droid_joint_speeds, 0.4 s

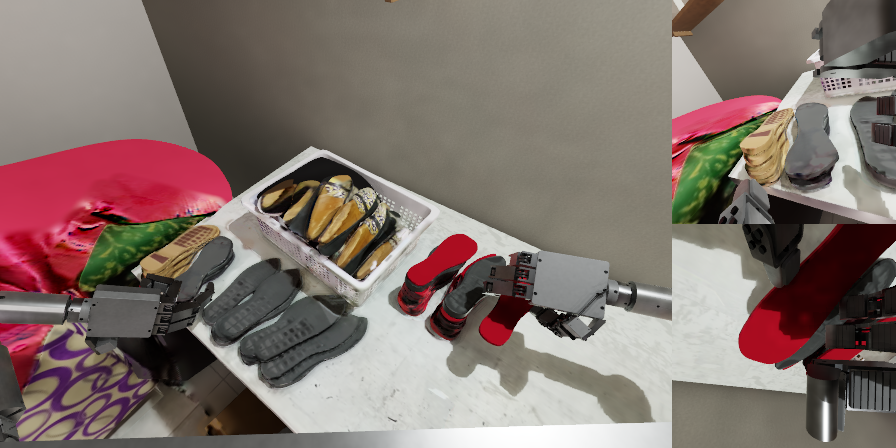R joints -103 52 -86 110 114 -59 69, 394 -382 152, 32 -8 -94, -73 -66 -19, 46, tips -58 -62 139, -75 -127 142, -41 -124 129, -6 -90 64. L joints -93 -74 -129 89 -73 -118 -11, 450 389 118, 81 33 -48, 33 -94 -9, 129, tips -61 47 147, -95 192 126, -73 218 120, -11 105 32. Torso joints 15. Base. Camera 58 -2 733, 69 -1 -72, -2 -100 -1

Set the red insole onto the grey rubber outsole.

[0.62, 0.19, -0.57, -0.38, -0.29, 0.34, 0.13, 0.64, 0.000, 0.000, 0.000, 0.000, 0.000, 0.000, 0.000, 0.000, 0.000, 0.000, 0.000, 0.000, 0.00, 0.00, 0.00, 0.00, 0.00, 0.00, 0.00, 0.00, 0.000, 0.000, 0.000, 0.000, 0.000, 0.000, 0.000, 0.000, 0.000, 0.000, 0.000, 0.000, 0.000, 0.000, 0.000, 0.000]
